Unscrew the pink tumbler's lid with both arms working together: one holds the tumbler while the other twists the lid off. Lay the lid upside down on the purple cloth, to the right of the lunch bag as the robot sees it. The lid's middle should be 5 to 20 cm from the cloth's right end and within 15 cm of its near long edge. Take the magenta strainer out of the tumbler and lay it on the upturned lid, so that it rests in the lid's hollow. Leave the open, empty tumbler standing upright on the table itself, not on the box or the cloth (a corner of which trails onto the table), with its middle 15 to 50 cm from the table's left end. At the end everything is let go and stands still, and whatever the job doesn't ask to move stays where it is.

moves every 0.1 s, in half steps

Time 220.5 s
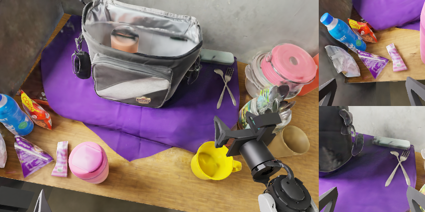C562 R567614304484534593598498518090e591605146 L449615258485560578589543484089e443590107

R483498491506484501500 L509510497505502493500
R463498479513468504500 L515520495513504486500
R452500471516462503500 L520534489513504482500
R451508465514464501500 L525550484509504481500
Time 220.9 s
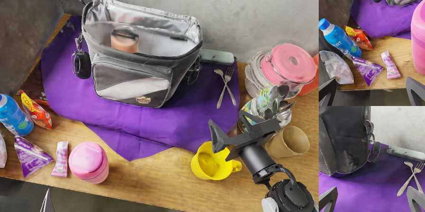C562 R560612301465524590593496537090e600604145 L452617258493553585592537485089e447589104

R440504461514462502500 L529550485511504484500
R434502458513462504500 L531548485511502484500
R460504473508478501500 L519536487506500489500
R462504475508480501500 L523536488504502489500
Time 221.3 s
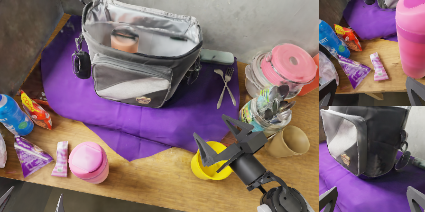C562 R549611295445516582583494556090e609601145 L457624256499547588595529485089e452587100

R447498468511474504500 L526538490508504489500
R445500466509474504500 L524538490508504489500
R449502468510476502500 L527546487506502489500
R445498468512474502500 L531544487508502487500
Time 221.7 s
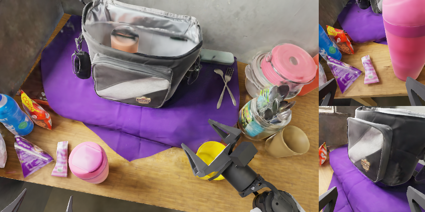C562 R538611288432508572572491569090e612601146 L461629256505539592596524485089e454586099

R445498468510476502500 L526538489506502489500
R446496470510476502500 L524540488506504489500e502498498
R441494467512472502500 L526540490510504488500e500500500
R450496473510476502500 L522536492508502489500
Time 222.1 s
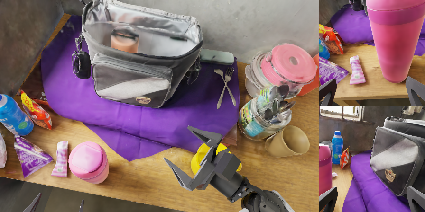C562 R526610281419503559558486580090e615601151 L466636254510532594597516484089e456587098

R450496473512474502500 L522538490506504489500
R443496467516468503500 L524532492511504486500
R458498476512476502500 L517524495508504489500
R464496483512478502500 L519530493506504489500e495506507
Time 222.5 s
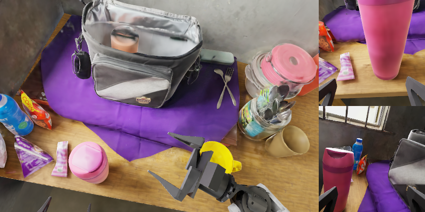C562 R517609276410497543543480588090e618603158 L470641252514525596598510483089e457587099

R456494476513470504500 L521526496513504486500e492508511
R446498470516462503500 L521526496515506484500
R457492480517464505500 L513530494513506484500
R466494486517464505500 L509518496506504491500
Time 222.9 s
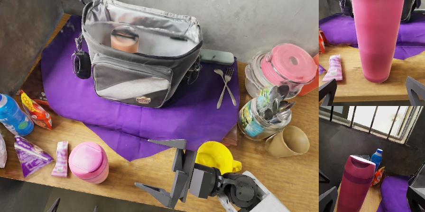C562 R508609270402491518520470593090e619605168 L473644252519514597598501481089e456589101

R470496486518462503500 L504512499
R483496495558482496500 L506502499
R495494505598504495500 L504502499e485500503
R500498502614514498500 L504504499e481498503
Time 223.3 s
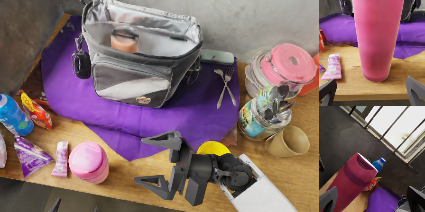C562 R506608271400492505509433573090e618607176 L473645251519513597598500480089e456589101

R492500488622510498500 L502504500
R489500484635510498500e490502488
R495498483654510493500e521494510
R502500480679510490500e566480540
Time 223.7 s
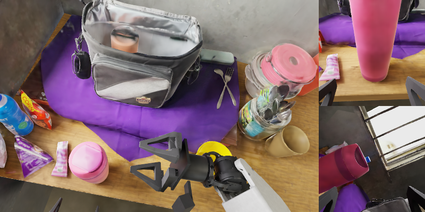C562 R505608273401491512513408536090e614608173 L474645252520514597598501480089e454589102

R499500469704508486500e593470561
R497494461729504482500e604464576 Le481498503
R498492453754502479500e617454592 Le479498504
R501488447779500475500e622448601
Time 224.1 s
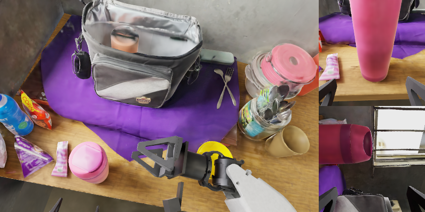C562 R504610276402493520506400493090e622605178 L474645252520514597598500480089e452589102

R503486440798498470500e617444604
R489490435779496473500e610440621
R480496433752494476500e601438636
R473500434717490480500e586436645 Le481498503
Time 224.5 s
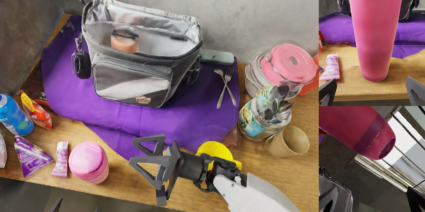C562 R502611276403491521492429431090e633600191 L474645252520514597598500480089e451589102

R478498439673486487500e568442628 Le479498504
R481498448635486494500e552448619
R486500463594490499500e543448613
R489504484559496500500e531450607
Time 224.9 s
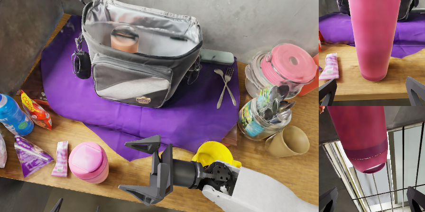C562 R498611269402485510493483402090e640593207 L474645252520514597598500479089e449588103

R490504498538500503500e525450608
R489502506528502503500e517448611 Le481498505
R488502510524502502500e512438624 Le479498504
R490502512518502501500e507440617
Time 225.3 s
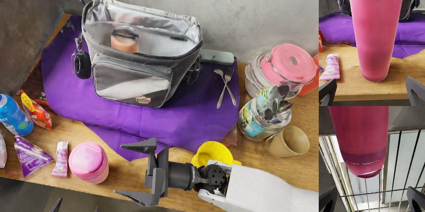C562 R496612267402483508493495400090e643587221 L474645252520514597598501480089e447588103

R494500513514502501500e504452590
R498500514510502500500e503464564
R502498513506502499500e501478539
R502496513
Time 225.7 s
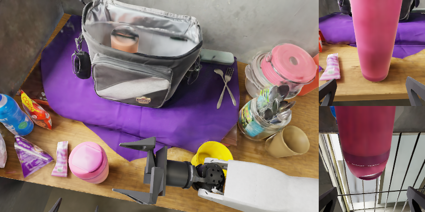C562 R495612269402482508492501400090e644581231 L474645252520514597598501480089e447588103

R499498506
R497504493
R497504493
R497502495
R499502496
R500502498
R500502498
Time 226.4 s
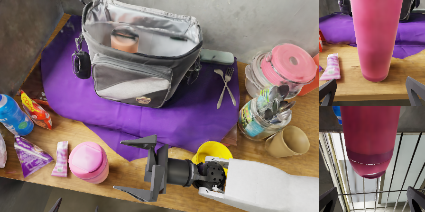C562 R496612269402482508492501400090e644581231 L474645252520514597598500480089e447588103

hold
hold
R477504504 L511508526
R456506506 L521518553
R458502507 L517512550
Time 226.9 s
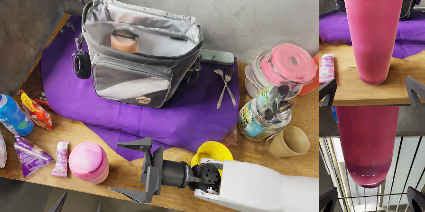C562 R492615269402484509491499400090e641582233 L476647257520514597598500480089e448592107

R451486512e465504538 L514504557
R449484513502502502500e464502542 L515510562
R455486510 L514514555
R461484513 L512502555
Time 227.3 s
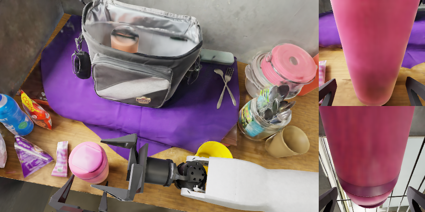C562 R484613270402483509491500400090e635583239 L478649268519513597598500480089e451598116

R462488507 L512500547
R475494506e480490533 L509508528
R483494505e485484538 L507506518
R484490509 L505502515
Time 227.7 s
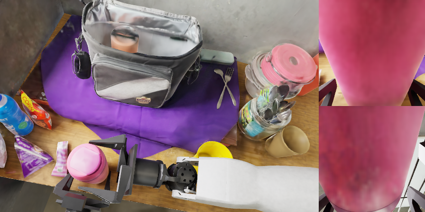C562 R478612270402482509491499400090e631583243 L479649273519513597598500481089e453601120

R487488514 L506504511
R493496507 L507502507
R495496503500502500460e494488519 L504500503500500500460
R496498501500502500460e496488520 L504502501500500500460
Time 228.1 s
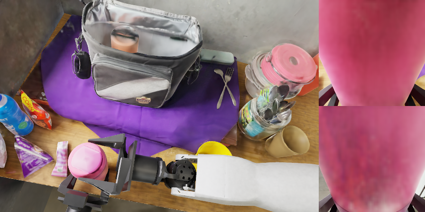C562 R478612271402482511489500401075e630582245 L479649274520513597598500480073e453602121

R498496502502498500460 L502504498500500500460
R497496504502498500460 L500504500500500500460
R498496502502500500460 L500502500500502500460
R498496502500500500460 L500502500500502500460
